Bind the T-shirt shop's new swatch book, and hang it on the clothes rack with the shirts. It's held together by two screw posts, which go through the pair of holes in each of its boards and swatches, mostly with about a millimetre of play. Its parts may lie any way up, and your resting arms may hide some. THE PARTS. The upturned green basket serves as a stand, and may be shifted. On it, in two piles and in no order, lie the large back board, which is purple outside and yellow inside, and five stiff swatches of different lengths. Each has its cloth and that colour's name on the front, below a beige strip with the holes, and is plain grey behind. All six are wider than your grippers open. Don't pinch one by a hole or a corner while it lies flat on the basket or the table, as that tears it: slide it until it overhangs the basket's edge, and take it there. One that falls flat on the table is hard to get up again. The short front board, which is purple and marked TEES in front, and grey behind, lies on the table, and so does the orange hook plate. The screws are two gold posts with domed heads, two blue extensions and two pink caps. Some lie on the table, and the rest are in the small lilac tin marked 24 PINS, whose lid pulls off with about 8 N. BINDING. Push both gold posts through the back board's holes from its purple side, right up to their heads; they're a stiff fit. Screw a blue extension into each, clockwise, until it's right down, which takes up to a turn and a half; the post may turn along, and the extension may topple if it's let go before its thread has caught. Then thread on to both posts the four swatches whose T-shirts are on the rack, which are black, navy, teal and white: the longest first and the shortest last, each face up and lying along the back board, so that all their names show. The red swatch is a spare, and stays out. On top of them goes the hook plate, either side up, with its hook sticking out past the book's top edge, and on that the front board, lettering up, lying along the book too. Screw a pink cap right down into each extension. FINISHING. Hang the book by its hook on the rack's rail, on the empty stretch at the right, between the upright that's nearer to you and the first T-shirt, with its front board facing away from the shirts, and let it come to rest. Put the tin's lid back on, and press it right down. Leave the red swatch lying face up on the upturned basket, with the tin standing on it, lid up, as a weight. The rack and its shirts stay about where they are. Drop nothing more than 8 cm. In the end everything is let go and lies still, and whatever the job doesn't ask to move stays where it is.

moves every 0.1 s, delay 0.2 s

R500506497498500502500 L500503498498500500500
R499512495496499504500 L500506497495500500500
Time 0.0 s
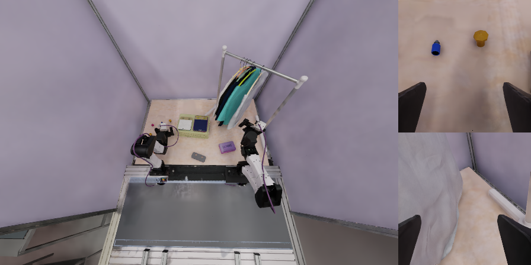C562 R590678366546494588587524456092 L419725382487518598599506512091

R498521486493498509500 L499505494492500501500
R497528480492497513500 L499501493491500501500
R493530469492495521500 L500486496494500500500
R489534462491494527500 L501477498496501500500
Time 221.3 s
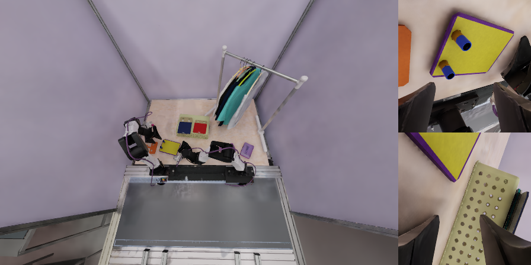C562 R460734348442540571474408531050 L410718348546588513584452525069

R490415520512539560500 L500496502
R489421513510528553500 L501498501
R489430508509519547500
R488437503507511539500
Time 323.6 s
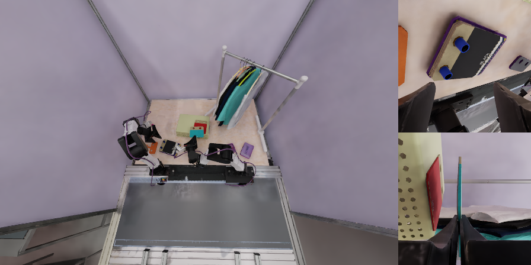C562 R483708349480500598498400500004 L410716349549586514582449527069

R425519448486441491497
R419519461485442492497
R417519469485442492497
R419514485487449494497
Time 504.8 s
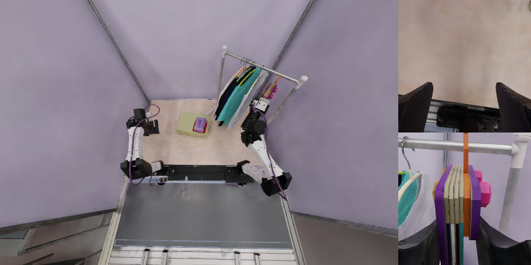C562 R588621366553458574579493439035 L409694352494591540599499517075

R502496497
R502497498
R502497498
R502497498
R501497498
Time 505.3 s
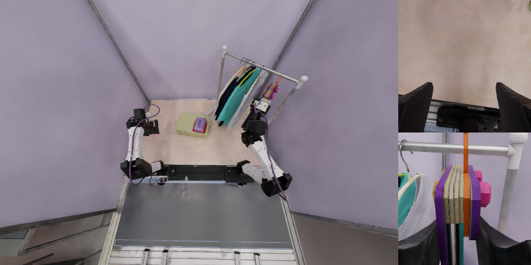C562 R589620365553457573579494439035 L409694352494591540599499517075

R501498499
hold
hold
hold
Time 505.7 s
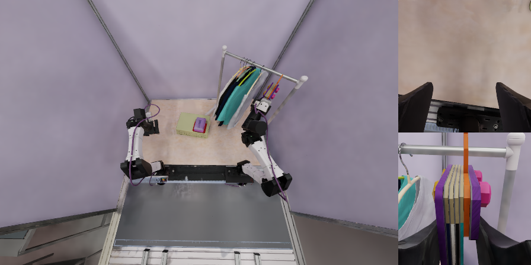C562 R589620364554457572579496439035 L409694352494591540599499517075

hold
hold
hold
hold
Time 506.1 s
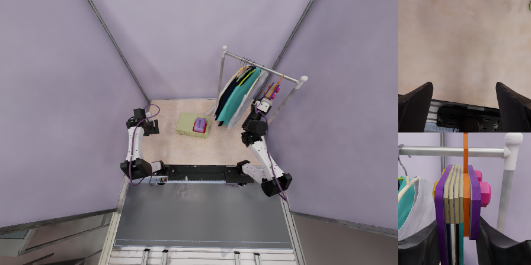C562 R589619364554457572579497438035 L409694352494591540599499517075

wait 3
R501503502501500500490
R502505503502499500490
R505515507503499501490
R508525511504498500490
R508538518503497499490
R506545524501496498490
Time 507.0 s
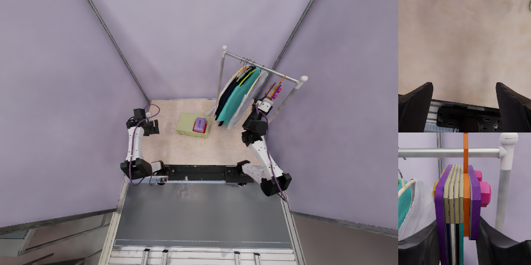C562 R591620364557456569577500437035 L409694352494591540599499517075

R503546526500494498490
R503544526500493497490
R500532518501494498490
R504525520501494498490
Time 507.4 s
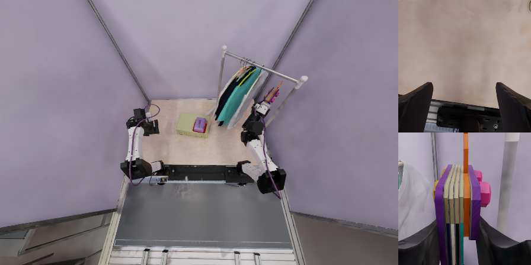C562 R596633370558457569576499435035 L409694352494591540599499517075

R507520523501495499490
R513515528501495498490
R518512532500496499490
R518504533501495499490
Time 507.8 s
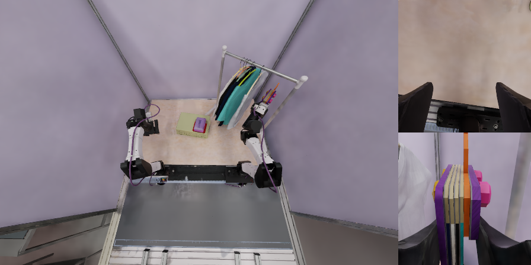C562 R600641377557458570577497436035 L409694352494591540599499517075

R518492532504495499490
R515484529504495499490
R513484527502495500490
R511479523501496500490
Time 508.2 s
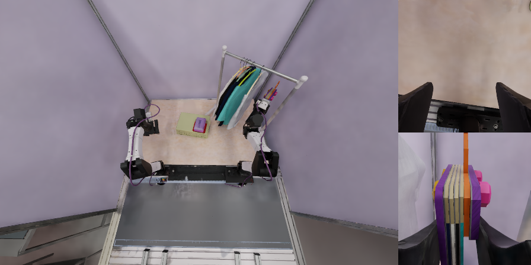C562 R608646387557461572576494436035 L409694352494591540599499517075

R511476521500497500490
R507474515
R503474510
R499473504
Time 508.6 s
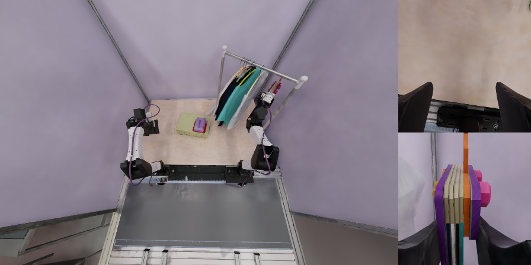C562 R614639395556459572577495437035 L409694352494591540599499517075

R498469501501498500490
R496472496
R494475492502499500490
R493484490
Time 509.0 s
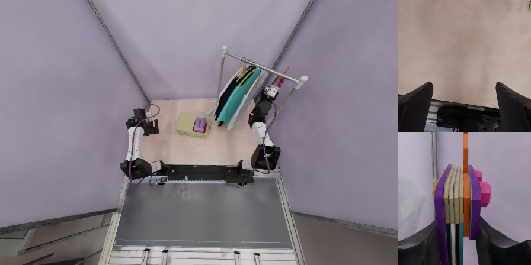C562 R614630397556459572578496437035 L409694352494591540599499517075

R492489487
R491488485503499499490
R491487486504499499490
R493489487504499499490
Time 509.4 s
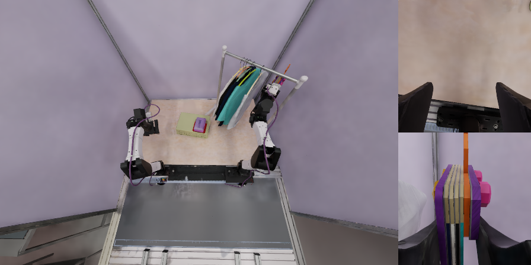C562 R614628396556460573578495437035 L409694352494591540599499517075

R495493490
R495495492
R495495492
R495495492
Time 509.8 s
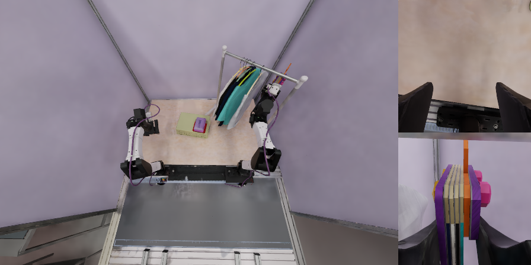C562 R613626395555459572578496438035 L409694352494591540599499517075

R495496492
R496498494
R498500497
hold
R501503501
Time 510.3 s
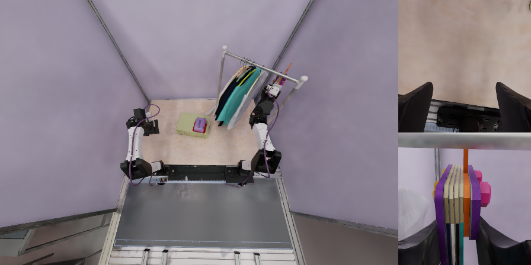C562 R612624393555457572579497438035 L409694352494591540599499517075

R501502501
R501502501
R501501501
R501501501
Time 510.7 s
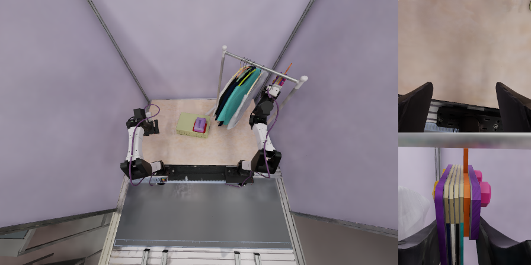C562 R612624393554457572579497438035 L409694352494591540599499517075

R501502502
R501501501
R501501501
R499502498499501500490
R496502494
R493502490
R490501485
R489497481
R489495479
R492498482
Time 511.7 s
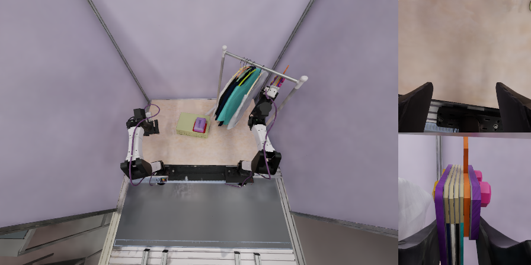C562 R610626391554458573579495439035 L409694352494591540599499517075

R495502485
R499506489499501499490
R500508492
R501507494499501498490
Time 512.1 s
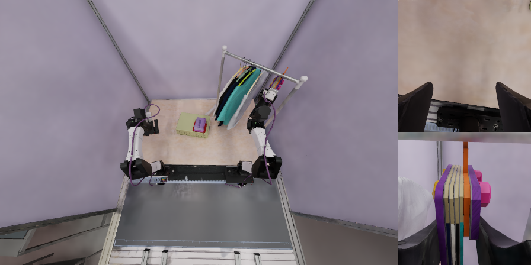C562 R607626387554457572579496439035 L409694352494591540599499517075

R501505495
R502504495500501498490
R502504495500501498490
R502501495
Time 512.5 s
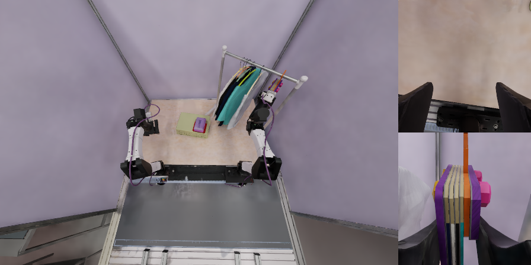C562 R607630386554458573578493438035 L409694352494591540599499517075

R502503495500501498490
R503505496
R503505497499501498490
R503504498
